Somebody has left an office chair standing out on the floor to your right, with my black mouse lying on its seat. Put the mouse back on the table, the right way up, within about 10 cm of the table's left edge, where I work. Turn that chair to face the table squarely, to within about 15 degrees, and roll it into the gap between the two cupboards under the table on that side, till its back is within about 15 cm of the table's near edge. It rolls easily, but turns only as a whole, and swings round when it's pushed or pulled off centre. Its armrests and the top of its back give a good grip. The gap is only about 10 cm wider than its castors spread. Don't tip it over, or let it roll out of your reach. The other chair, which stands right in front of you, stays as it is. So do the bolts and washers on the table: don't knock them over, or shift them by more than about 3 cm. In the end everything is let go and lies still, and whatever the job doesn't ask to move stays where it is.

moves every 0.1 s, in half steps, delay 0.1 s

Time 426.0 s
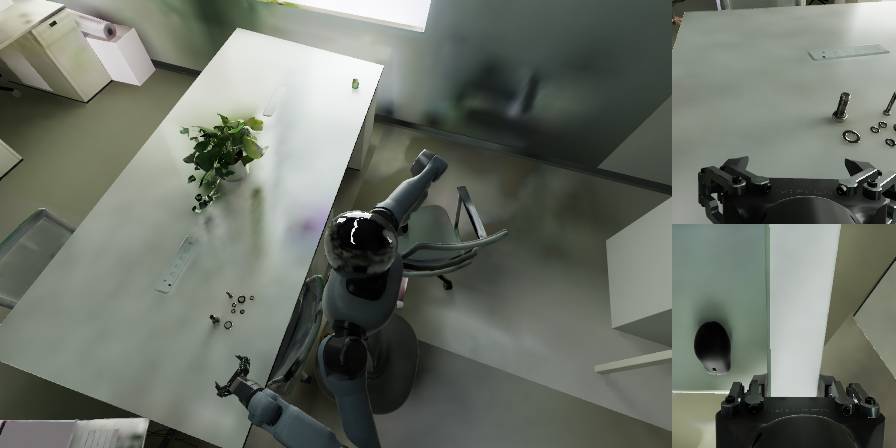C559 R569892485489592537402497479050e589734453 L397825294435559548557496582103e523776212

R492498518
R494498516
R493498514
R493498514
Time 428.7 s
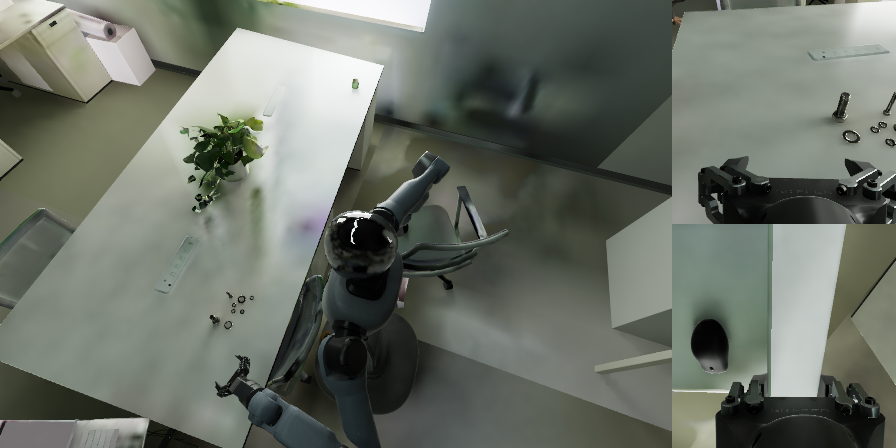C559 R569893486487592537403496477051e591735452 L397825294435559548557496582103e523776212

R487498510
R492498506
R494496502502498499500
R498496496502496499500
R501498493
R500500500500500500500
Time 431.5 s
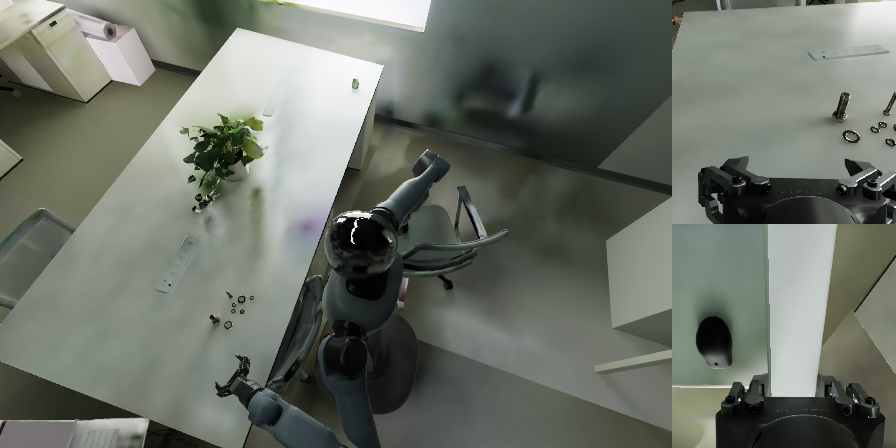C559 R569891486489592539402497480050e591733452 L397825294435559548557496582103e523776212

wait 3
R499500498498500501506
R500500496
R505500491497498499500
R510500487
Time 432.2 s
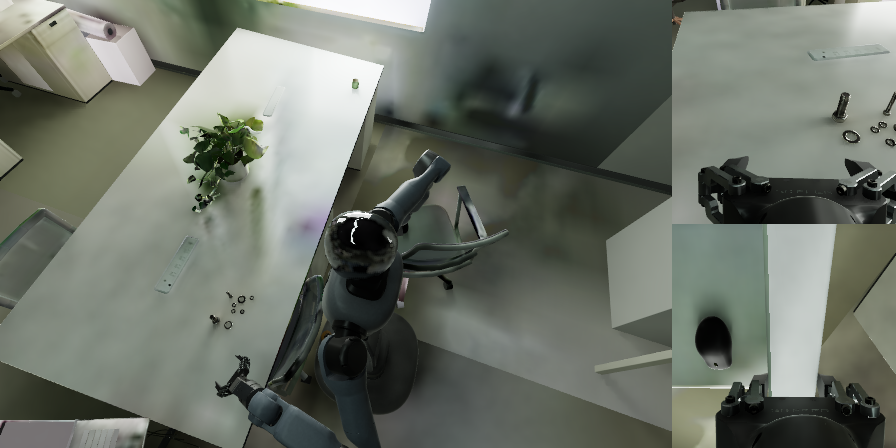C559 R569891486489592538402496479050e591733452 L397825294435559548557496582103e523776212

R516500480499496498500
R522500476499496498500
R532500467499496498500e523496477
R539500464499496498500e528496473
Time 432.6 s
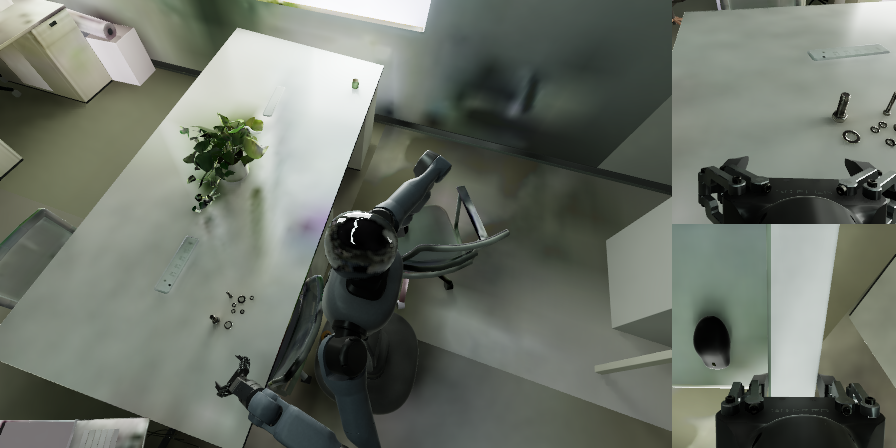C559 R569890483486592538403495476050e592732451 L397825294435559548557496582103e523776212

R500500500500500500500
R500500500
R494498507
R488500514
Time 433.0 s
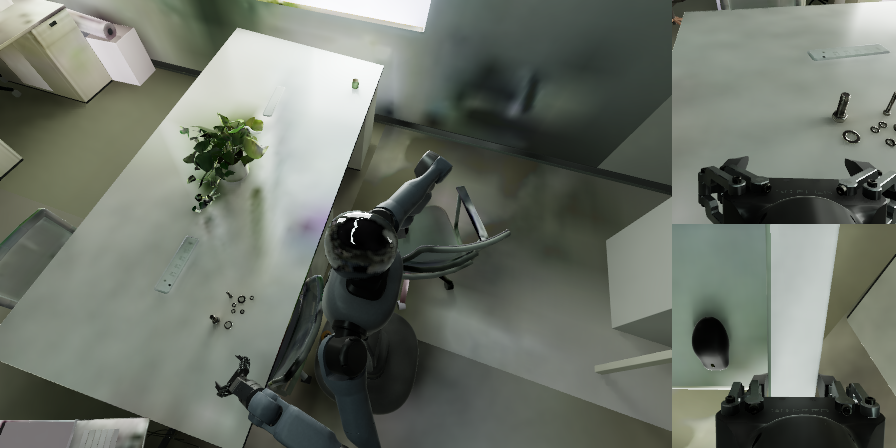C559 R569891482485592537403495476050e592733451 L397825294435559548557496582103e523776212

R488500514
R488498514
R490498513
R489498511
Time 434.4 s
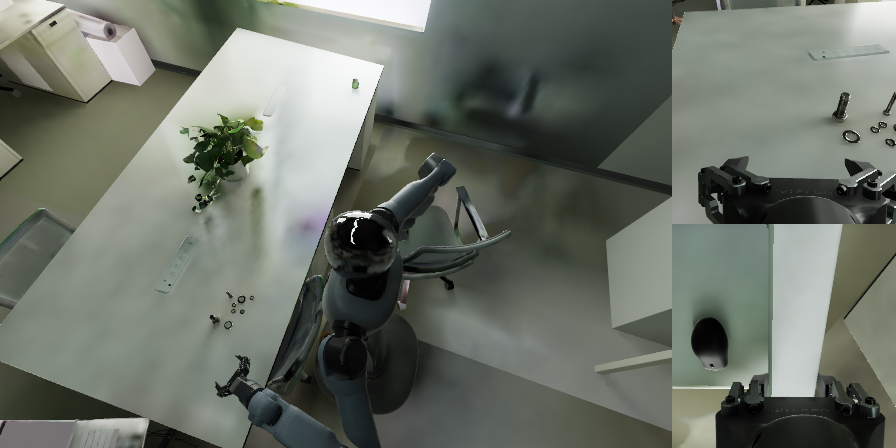C559 R570890479483591538404493473051e596733447 L397825294435559548557496582103e523776212

R582506453496500491500
R589504454498496490500
R589502450500496489500e539494453
R591502447500496489500e544494445
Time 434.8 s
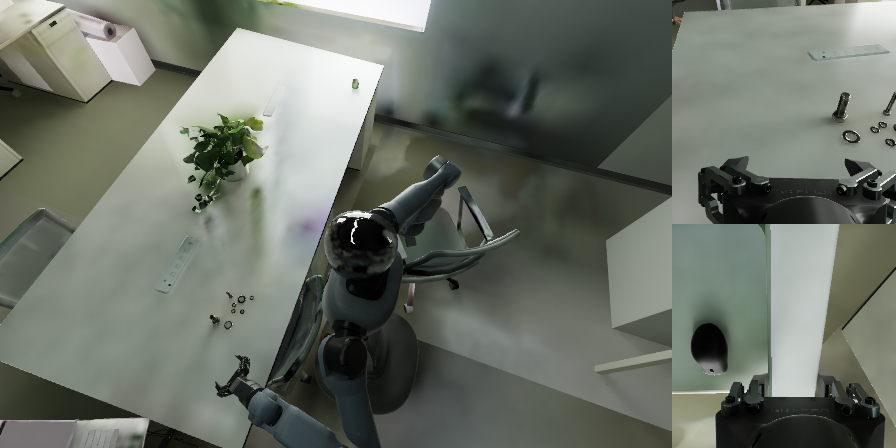C559 R578891470481591537405493468051e600732443 L397825294435559548557496582103e523776212

R585502445499498492500
R577502446500494494500
R569502441500492494500
R563502437500492494500e533496445
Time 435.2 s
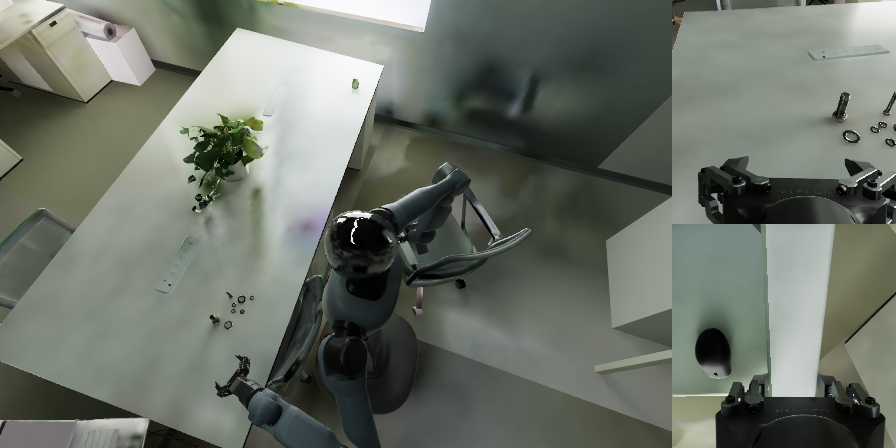C559 R589891460480591536407494463050e607732434 L397825294435559548557496582103e523776212

R555502434498492494500e538496434
R550500433498494494500
R545500436498492496500
R544502429498490496500e524496444
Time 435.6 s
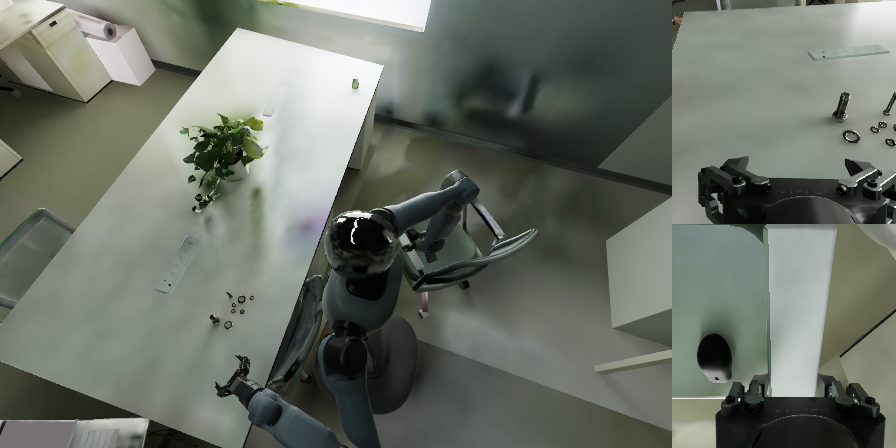C559 R595891448478591535410495456050e612732424 L397825294435559548557496582103e523776212

R542502424498490494500e528496432
R540502425498492494500
R532500432498492496500
R531500429498492496500e518496438
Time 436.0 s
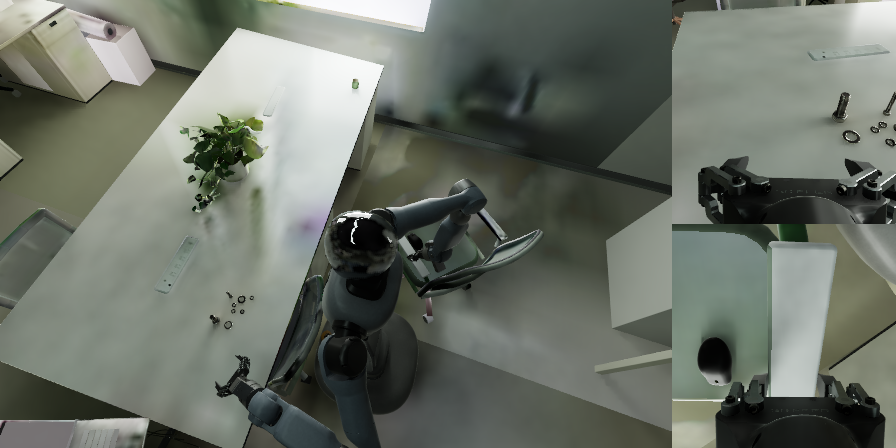C559 R599891435476591533414496449051e616732414 L397825294435559548557496582103e523776212

R528502438498494496500e520494429
R526500448497498497500
R519500473
R520498485e508496458
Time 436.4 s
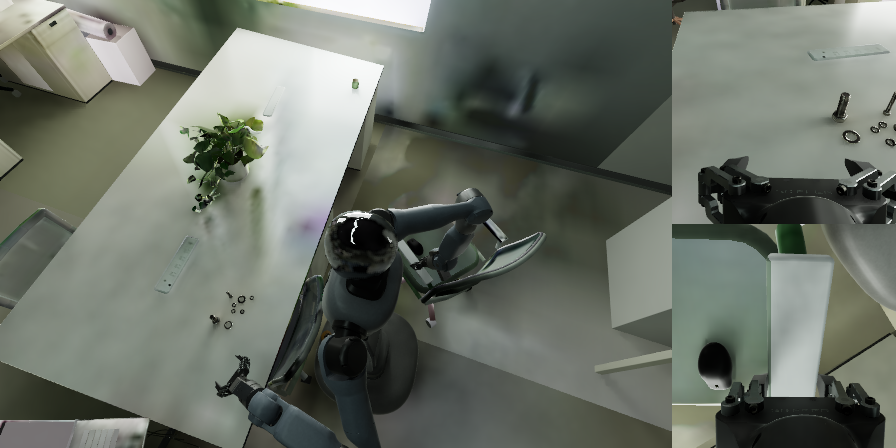C559 R601891425474592531417495445050e619731404 L397825294435559548557496582103e523776212

R516498502e507494456
R514498514
R512498514500502496536
R514498514503502497536
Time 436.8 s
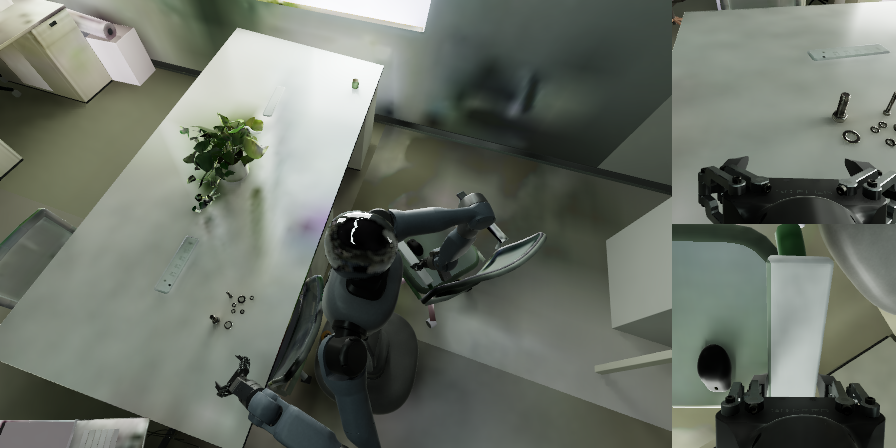C559 R602891424475592530417495445055e620731399 L397825294435559548557496582103e523776212

R511498506501500497526
R512498504501502497508
R514500503
R512498504
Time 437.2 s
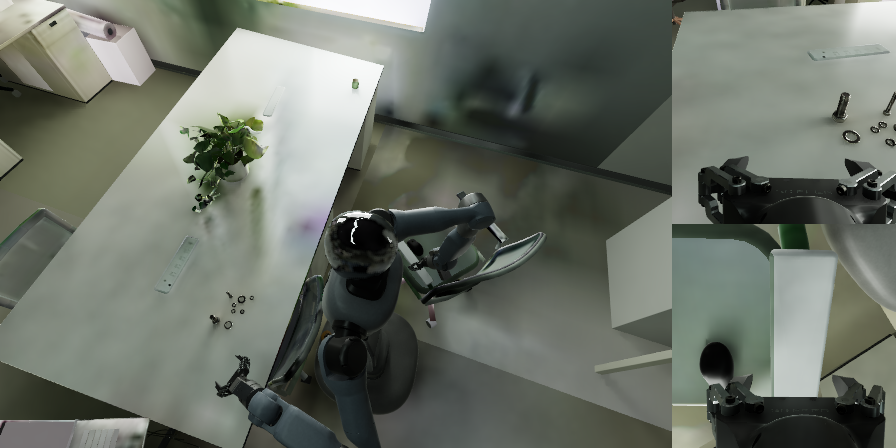C559 R602891425475592531416495445085e620731399 L397825294435559548557496582103e523776212

R512498502
R507500501
R504476500500500500505
R503454501500500500505
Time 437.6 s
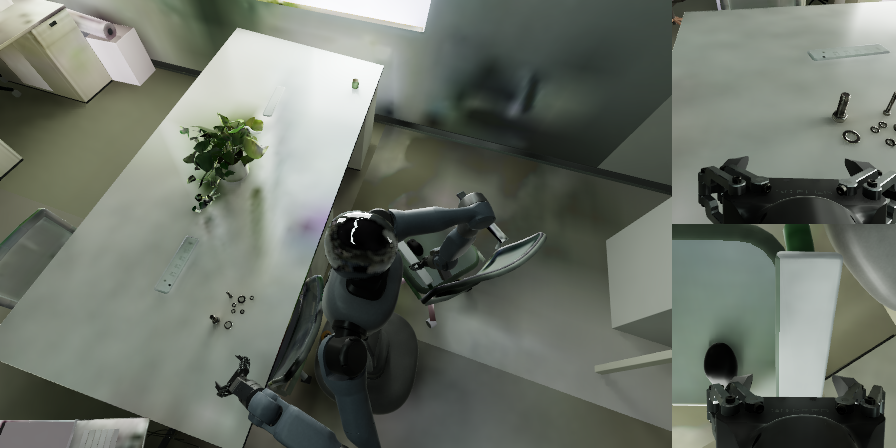C559 R603890426476592531416496446086e620729399 L397825294435559548557496582103e523776212

R502440506497500499516e495438489
R501438513495500498513e494434490
R511450526491500495510
R517464534489500494500
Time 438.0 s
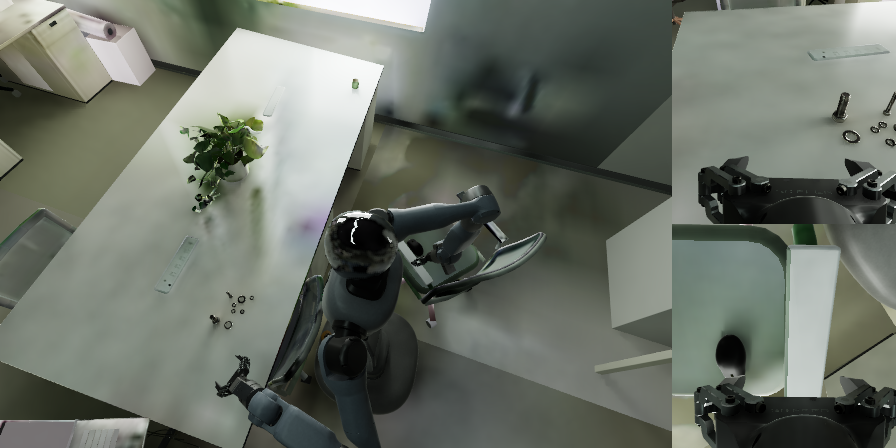C559 R606879427478593528415496447101e618719399 L397825294435559548557496582103e523776212

R523482549486498493500
R531498552481500491500
R536504561482500488500e489498541
R538506560482498488500e492504532
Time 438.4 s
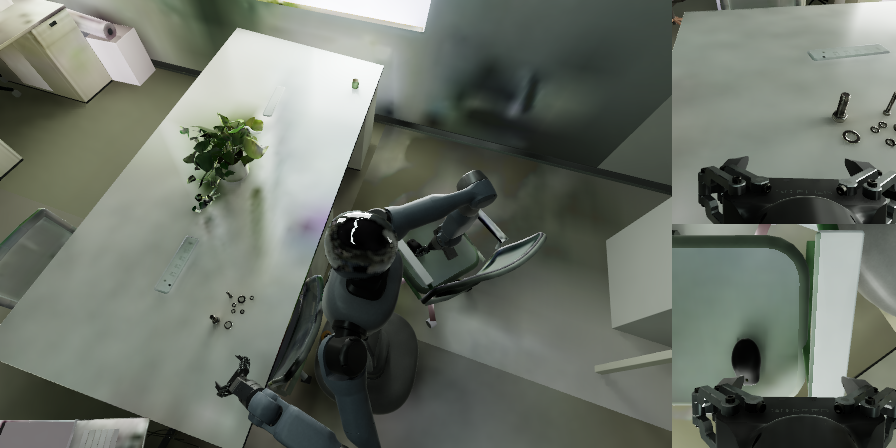C559 R611876436484597517415495448102e615713409 L397825294435559548557496582103e523776212

R538506560483500490500
R533506558485500491500
R523504540491500493500
R519504531491500495500e503514501
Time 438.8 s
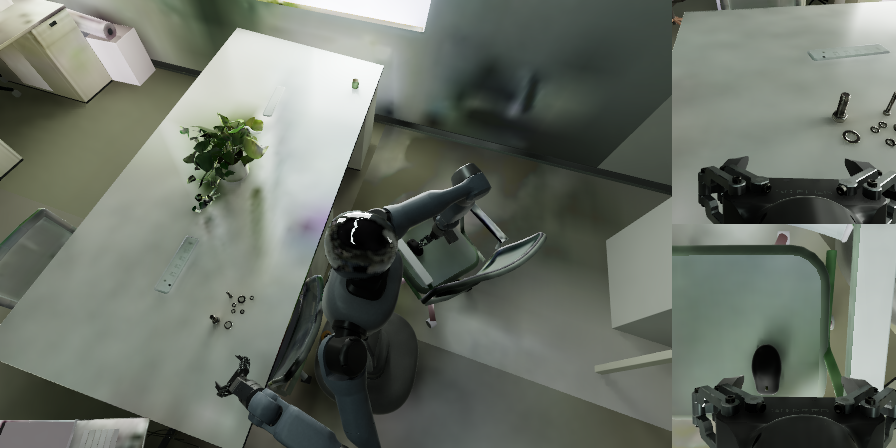C559 R618878447491599505414495449102e613714417 L397825294435559548557496582103e523776212

R518504527491500495500e506518493
R516502532496500495500
R514502522494500496500
R506502515
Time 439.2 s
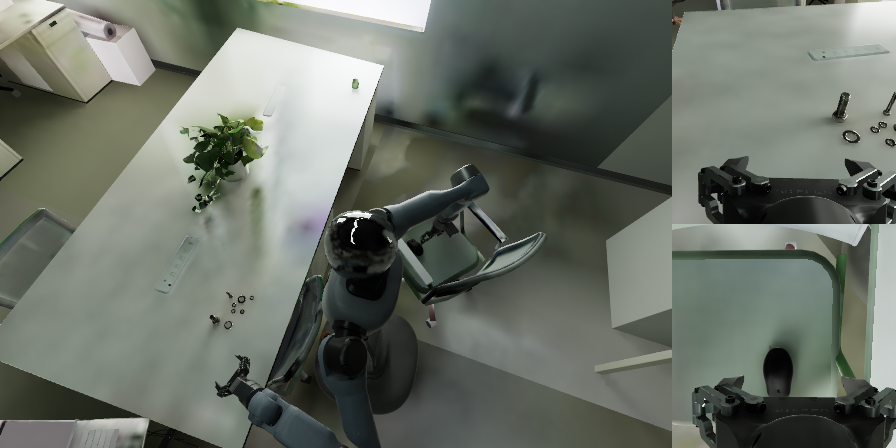C559 R622878451494600499414495450102e613717418 L397825294435559548557496582103e523776212

R506502515497500499500e510516483
R506502510495500498500e512518478
R505502517
R507502517497500499500
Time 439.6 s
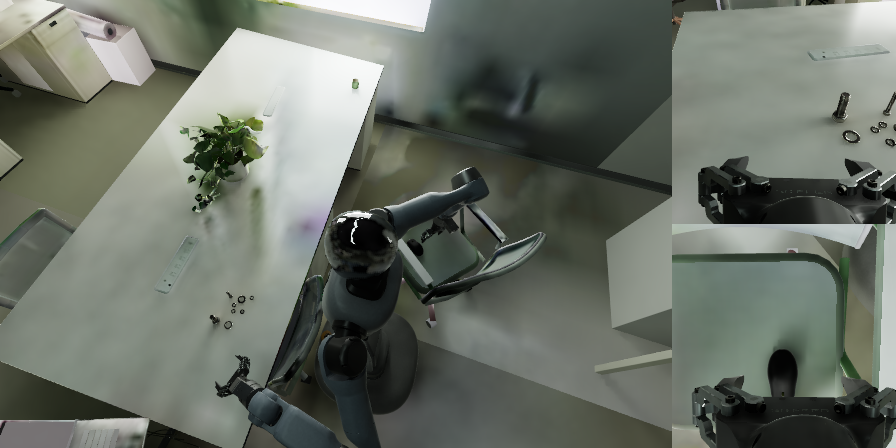C559 R624878454496600496414494450102e614719417 L397825294435559548557496582103e523776212

R509502511
R504502509e504510494
Re506508489
hold
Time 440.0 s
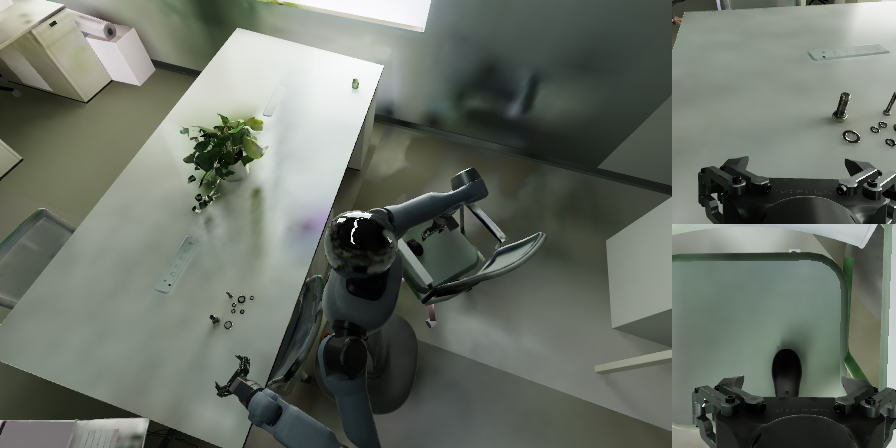C559 R625879456496600495414494450102e614721417 L397825294435559548557496582103e523776212

hold
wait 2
R496512506499500498500
R494522511
R488534518
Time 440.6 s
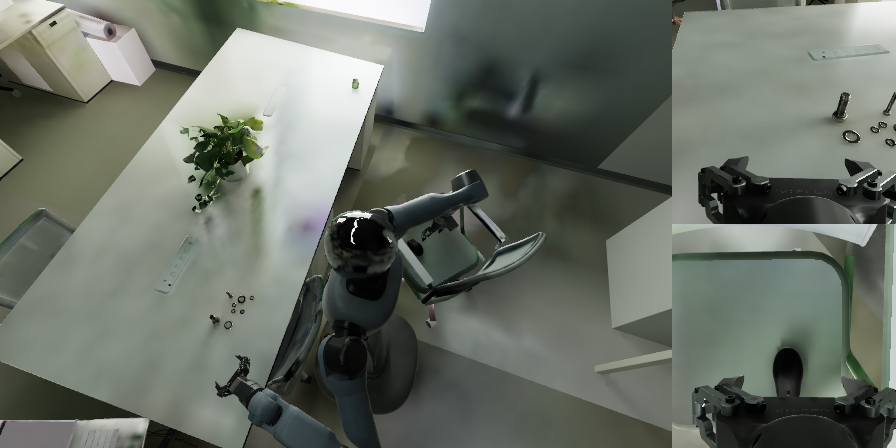C559 R624880457497600495413495450102e614723417 L397825294435559548557496582103e523776212

R491542519
R487550525499498498500e497556514
R486556530
R485558532
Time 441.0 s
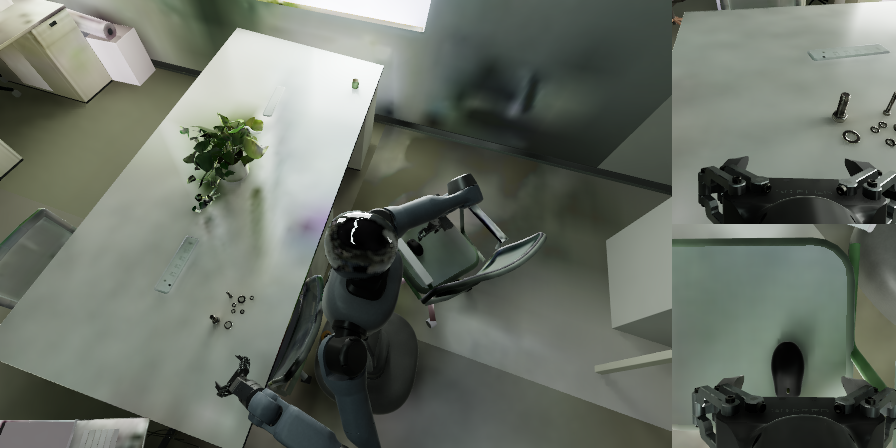C559 R622889461497600494414495450102e614732420 L397825294435559548557496582103e523776212

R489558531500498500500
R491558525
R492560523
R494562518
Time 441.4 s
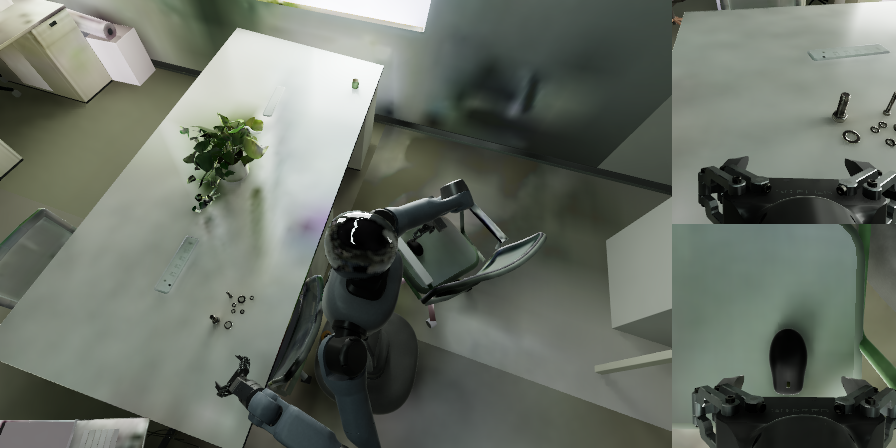C559 R619901467497600494414495449102e611745424 L397825294435559548557496582103e523776212

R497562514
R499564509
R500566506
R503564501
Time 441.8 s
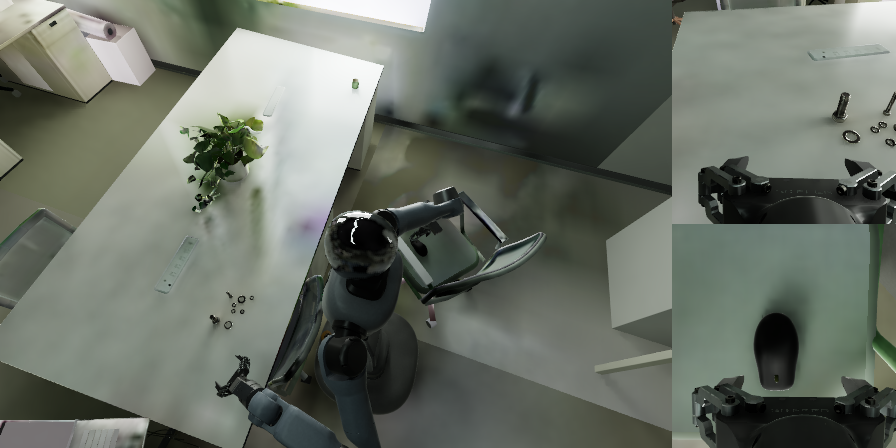C559 R618914469497600494414495449102e607759426 L397825294435559548557496582103e523776212

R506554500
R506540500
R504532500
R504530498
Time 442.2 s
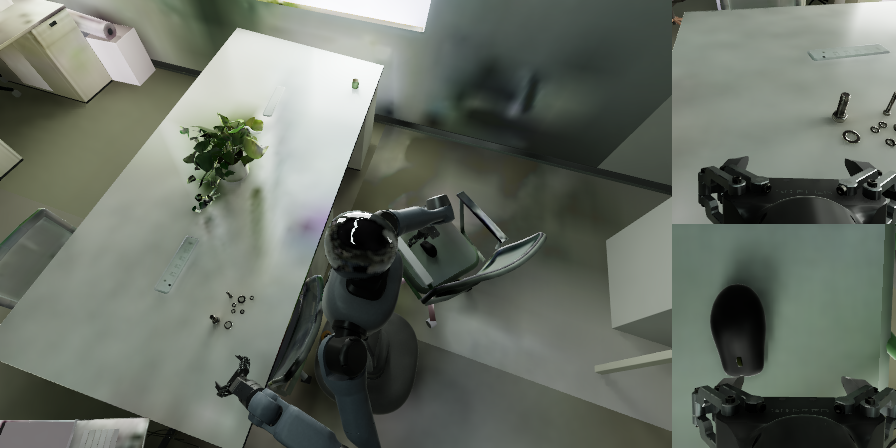C559 R618924469497600494414495449102e602770425 L397825294435559548557496582103e523776212

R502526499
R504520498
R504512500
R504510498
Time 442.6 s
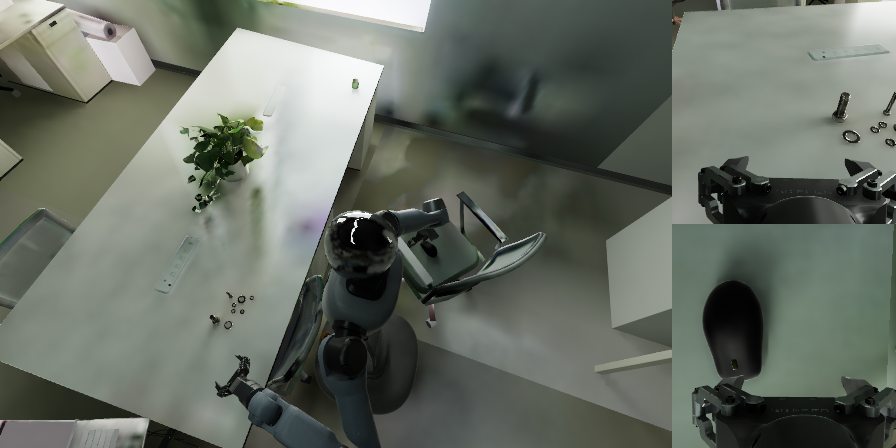C559 R618929469497600494414495449102e599775425 L397825294435559548557496582103e523776212

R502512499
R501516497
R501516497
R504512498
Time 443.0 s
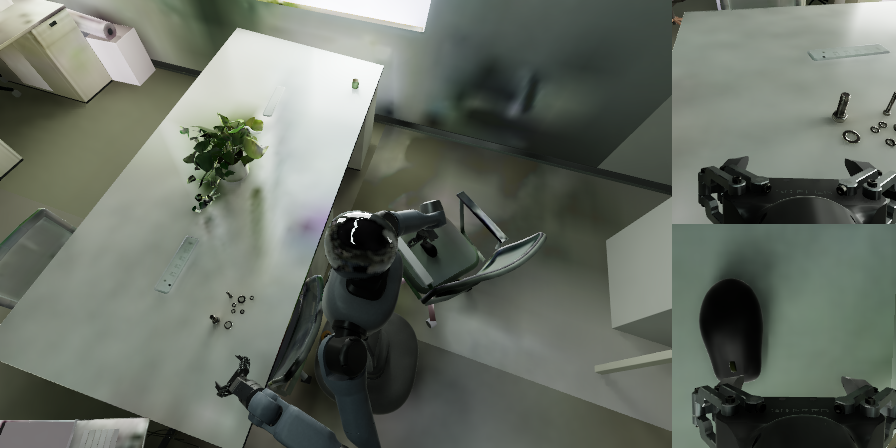C559 R618932469497600494414495449102e597778425 L397825294435559548557496582103e523776212

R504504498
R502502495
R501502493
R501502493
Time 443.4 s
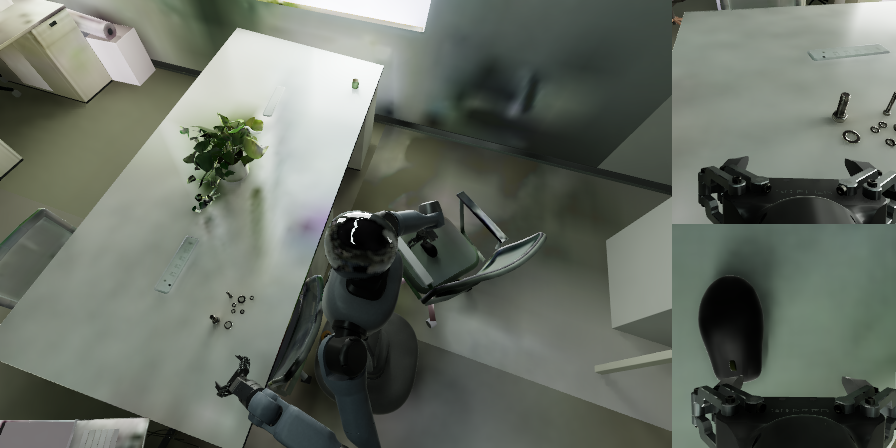C559 R618932470497600495414495449103e596779425 L397825294435559548557496582103e523776212

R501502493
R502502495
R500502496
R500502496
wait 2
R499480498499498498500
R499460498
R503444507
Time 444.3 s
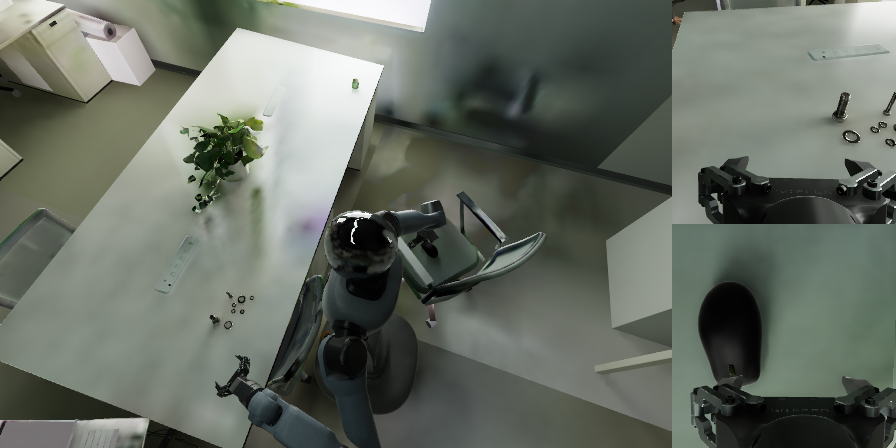C559 R619930467499600494414496449103e599776425 L397825294435559548557496582103e523776212

R505440511504498498500
R522450506504496494500
R528460504506494493500
R538476503510494492500
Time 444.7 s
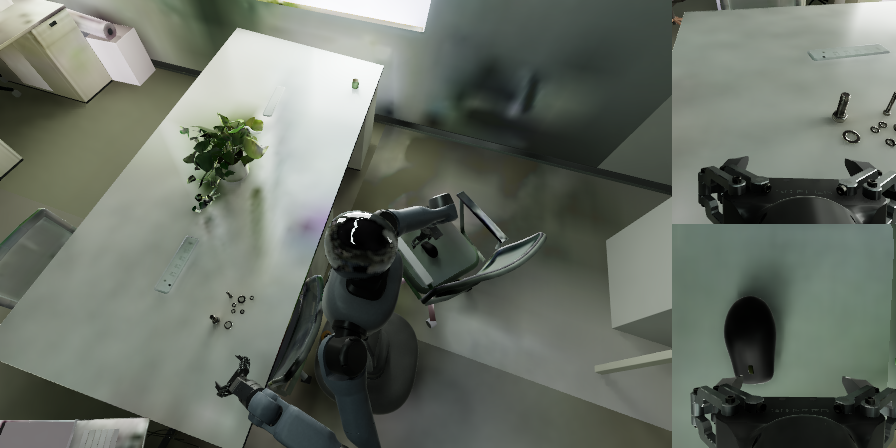C559 R624920467502600495415499447103e605765424 L397825294435559548557496582103e523776212

R548488500509494490500
R548502495506494489500
R545512499507494491500
R536526502506496493500
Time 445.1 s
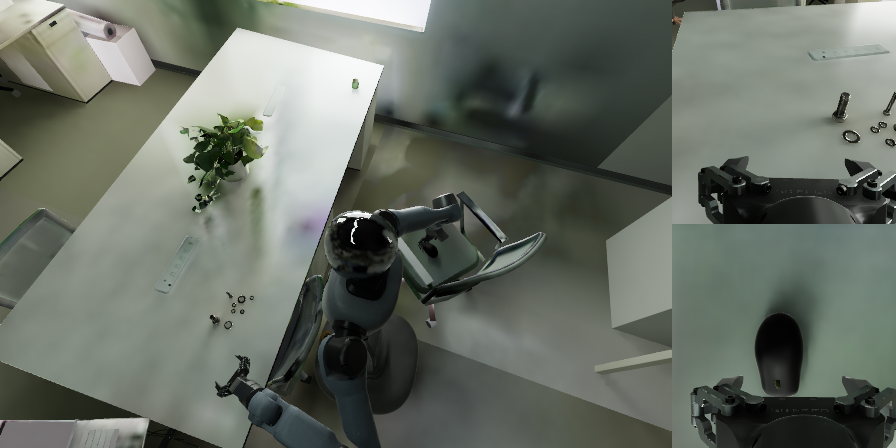C559 R633919466510600501418508444103e607763422 L397825294435559548557496582103e523776212

R528532505504498494500
R511522511
R506520510
R506522510
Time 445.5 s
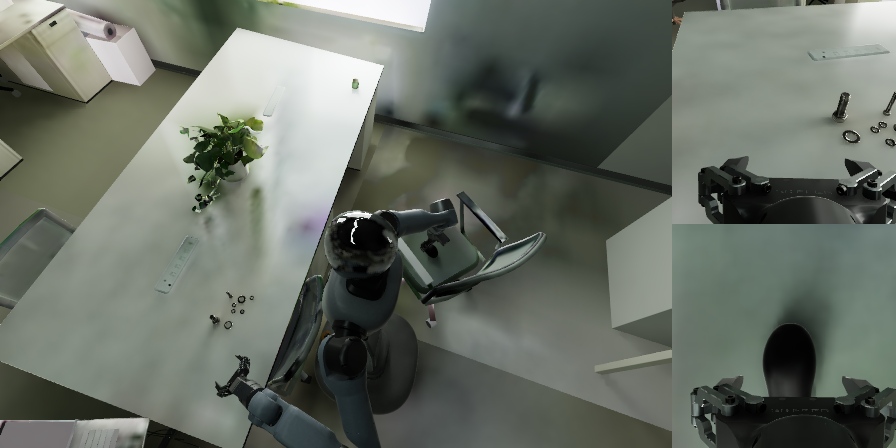C559 R638925465513599503419512443103e605770421 L397825294435559548557496582103e523776212

R504522509
R505516511
R505508511
R502508510
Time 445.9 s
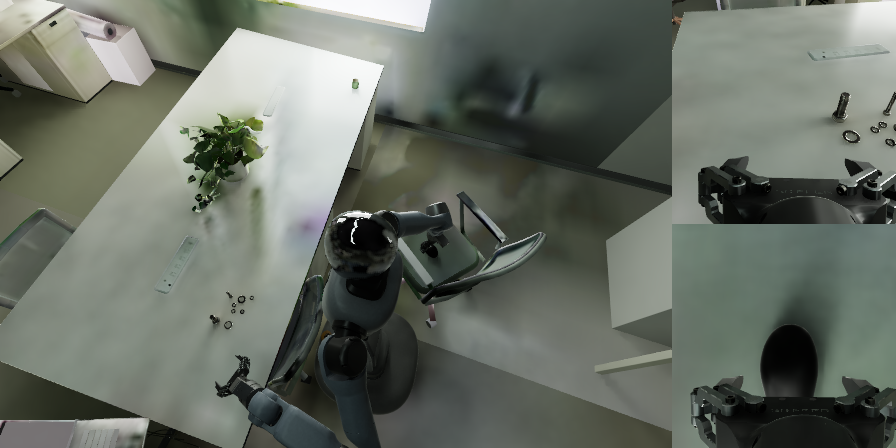C559 R638929465513599503419512443103e602775420 L397825294435559548557496582103e523776212

R504510509
R501512508
R504510509
R502506510
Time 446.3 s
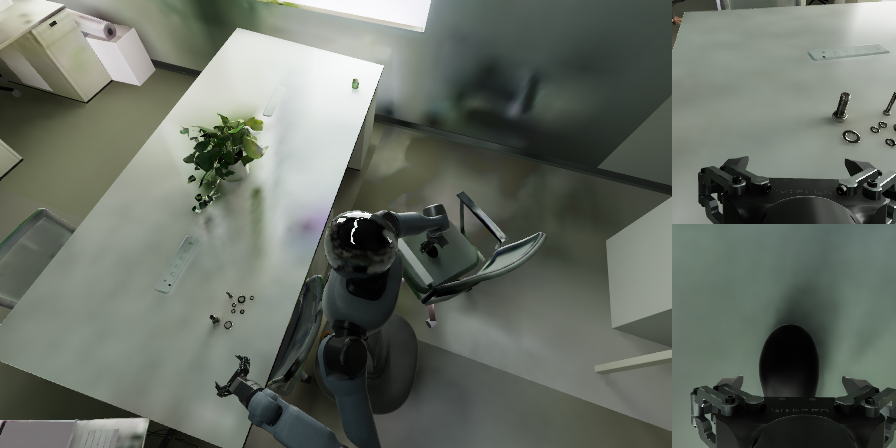C559 R638932465513599503419512443103e600779421 L397825294435559548557496582103e523776212

R502502510
R502498510
R501498508
R501496508
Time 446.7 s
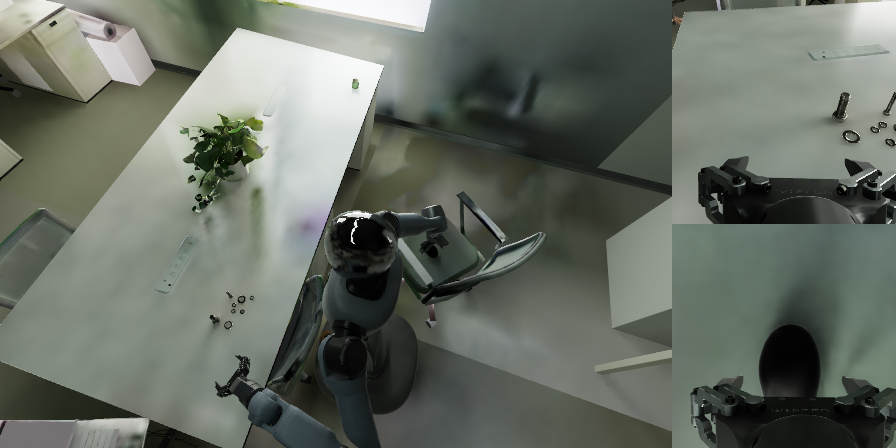C559 R639933466513599503419512443103e599780421 L397825294435559548557496582103e523776212

R501496508
R500498506
R499498507
R499498507
R498498505
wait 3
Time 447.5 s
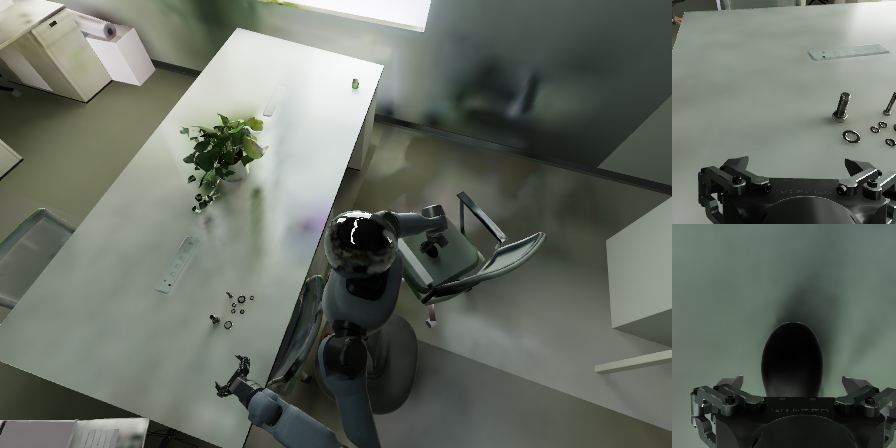C559 R639932466513599503419512443103e599780421 L397825294435559548557496582103e523776212

R500500500500500500460
R500500500500500500460
R500500500500500500460
R500500500500500500460
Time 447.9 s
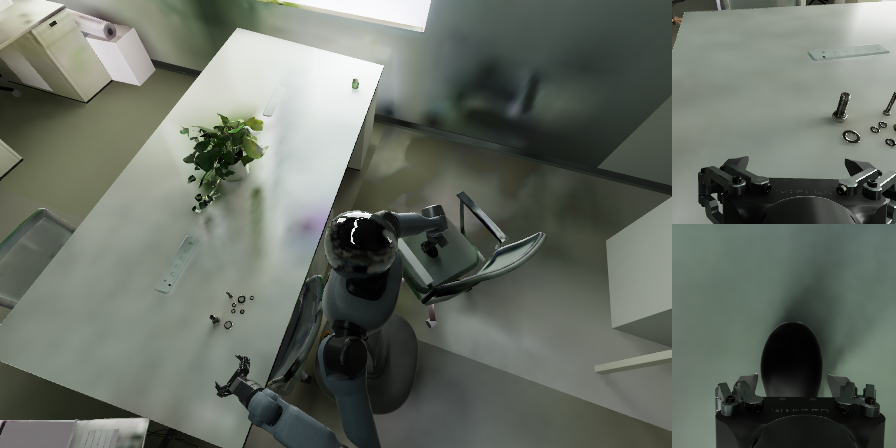C559 R638932466513599503419512443070e599780421 L397825294435559548557496582103e523776212

R500500500500500500460
R500500500500500500460
R500500500500500500460
R499478498
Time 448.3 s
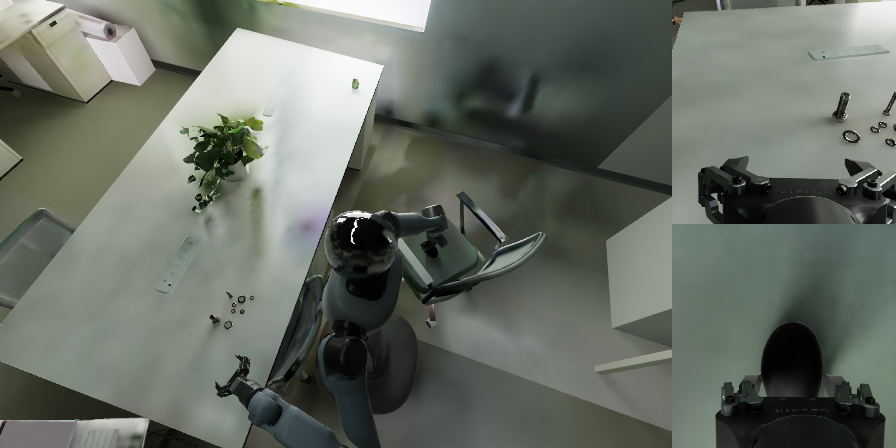C559 R638932466513599503419512443066e599779421 L397825294435559548557496582103e523776212

R497458499
R495440498
R487432495
R481418495501500502490
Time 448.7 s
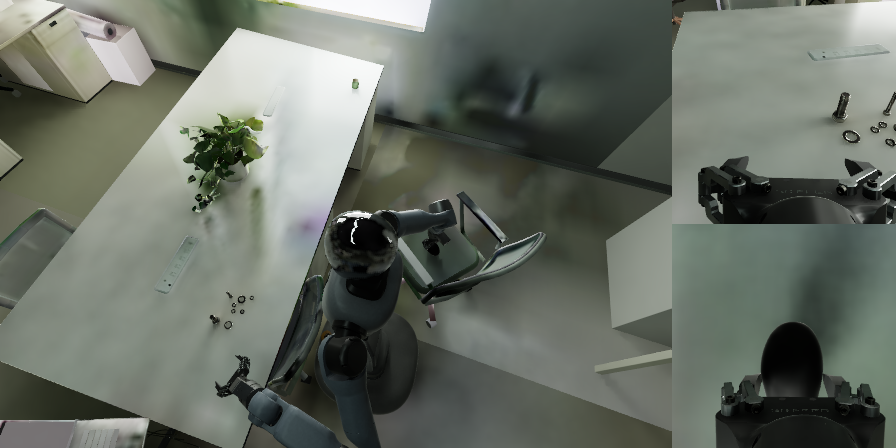C559 R639923466513599504419513443066e605768421 L397825294435559548557496582103e523776212

R473410498501502502490
R460408504501504502490
R452406509503506501490
R443410513504508500490
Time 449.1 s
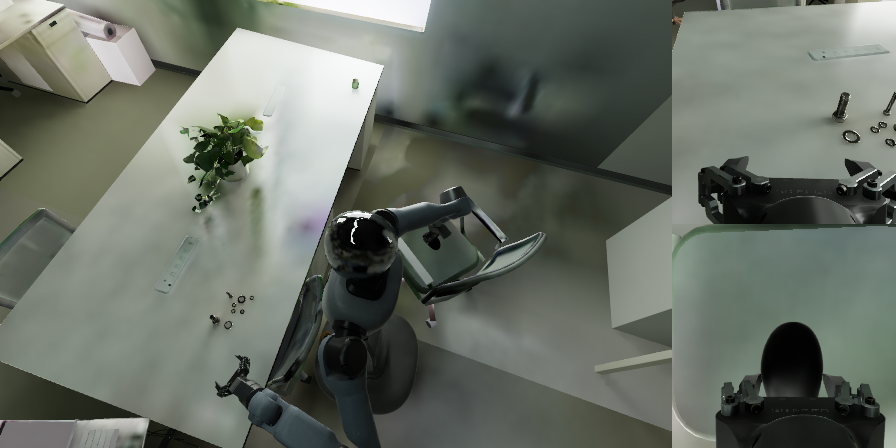C559 R634904467514599505417514447066e612748421 L397825294435559548557496582103e523776212

R437414515505510502490e504414505
R426418520506514504490e501424502
R428418524504514500490
R420420527507514501490
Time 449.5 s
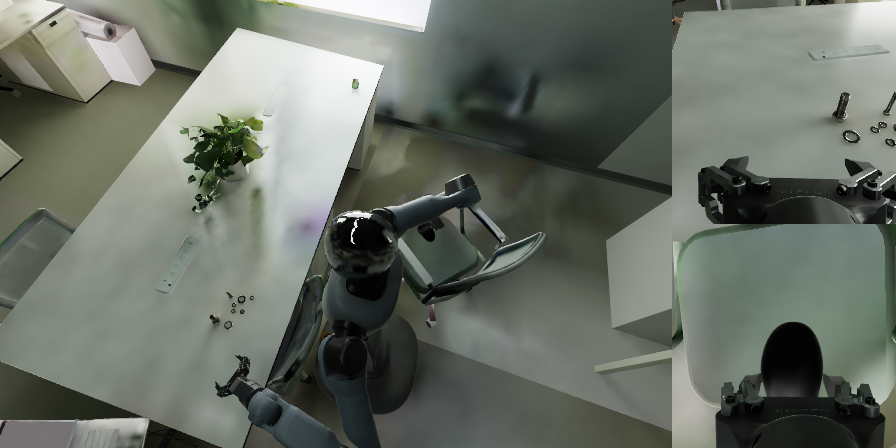C559 R622886471515599507412516456066e614731421 L397825294435559548557496582103e523776212

R424422525507516501490
R425422523507516501490
R423420528509516501490
R426420526510518502490
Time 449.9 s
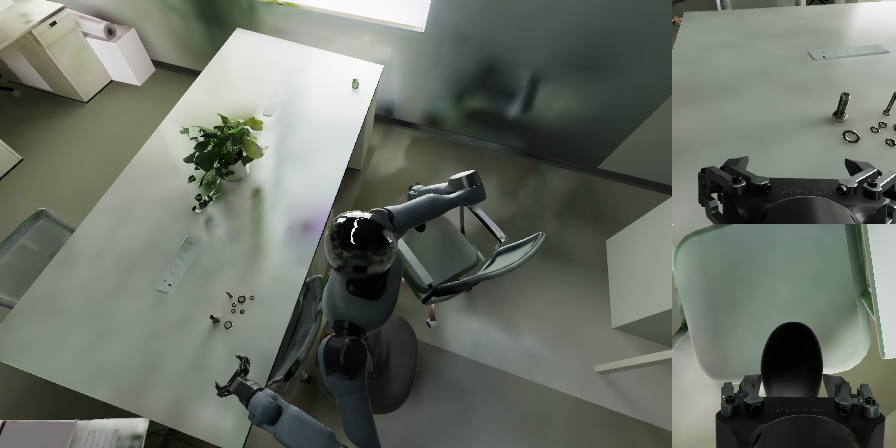C559 R608869477516598510407519469066e614723417 L397825294435559548557496582103e523776212

R425422529510518502490
R431424527511522500490
R429426527512522502490
R431426527513526501490
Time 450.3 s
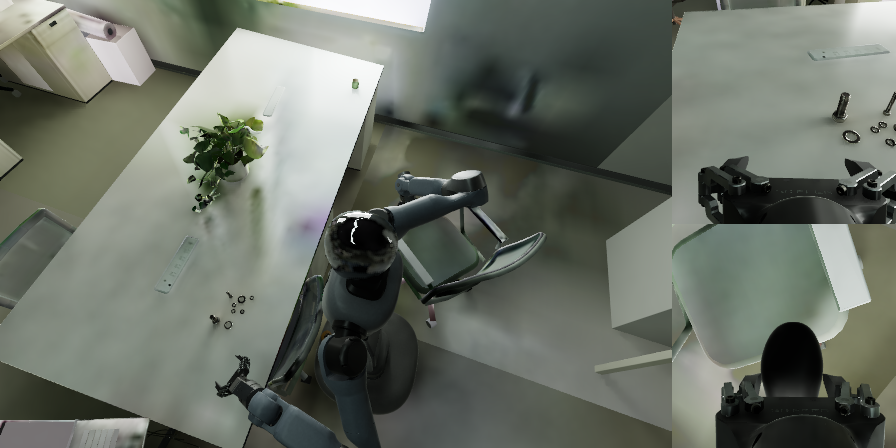C559 R594853482518597514403520486066e615721415 L397825294435559548557496582103e523776212

R434428530515528500490
R434432528513528501490e504536505
R437436526513528501490e503548507
R439446525514526503490
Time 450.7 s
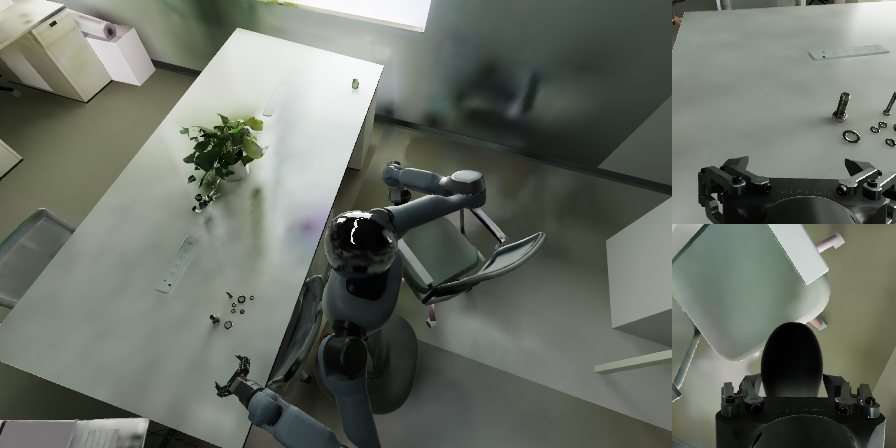C559 R582839487523595519403522510066e615724416 L397825294435559548557496582103e523776212

R448452522512522502490
R459460517509518501490
R466466517509516501490
R480482508506508500490e491488519
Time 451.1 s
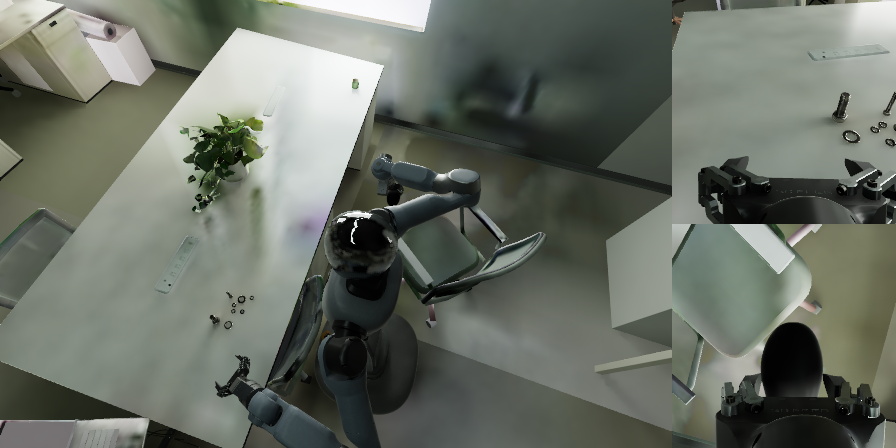C559 R572829491526594522406520527066e613728421 L397825294435559548557496582103e523776212

R491494504e495486509
hold
hold
hold
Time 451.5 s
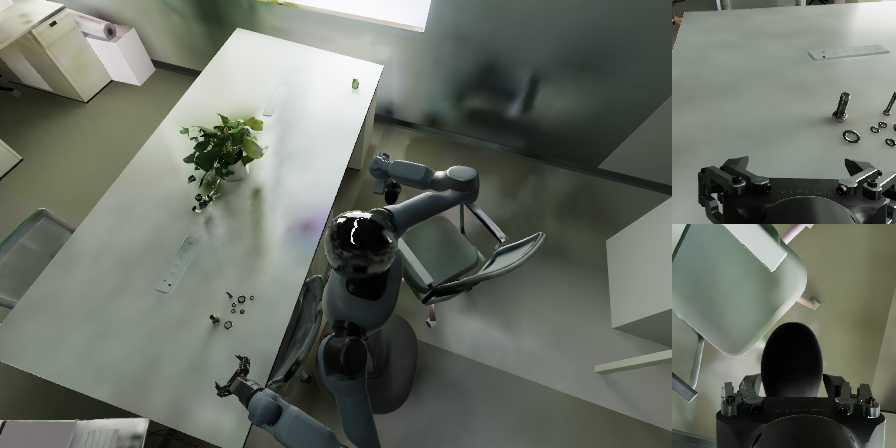C559 R570828491527593523406519530066e612727424 L397825294435559548557496582103e523776212

R490502502499500503490e499500503
R461508501497498508490e492502516
R424516499495494513490e482504536
R385522494493490520490e470506554
R350526485489490526490e458508570
